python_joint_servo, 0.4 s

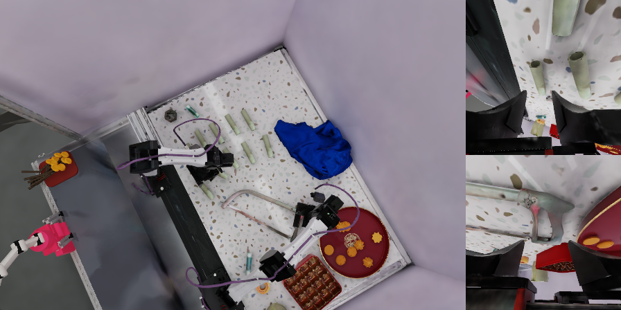R joints 10 145 137 -88 3 -33, 434 -256 60, -8 -5 -100, 69 -73 -2, 89. L joints -28 95 61 -72 11 -117, 174 141 64, -33 -4 -94, 94 0 -33, 50. Camera 219 -13 1434, 9 13 -99, 84 -54 0
right.servo_j([0.173, 2.527, 2.396, -1.527, 0.044, -0.583])
right.gripper.move(0.089)
left.servo_j([-0.480, 1.660, 1.059, -1.253, 0.184, -2.037])
left.gripper.move(0.050)

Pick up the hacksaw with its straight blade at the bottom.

right.servo_j([0.172, 2.513, 2.385, -1.511, 0.044, -0.582])
left.servo_j([-0.477, 1.657, 1.054, -1.259, 0.187, -2.034])
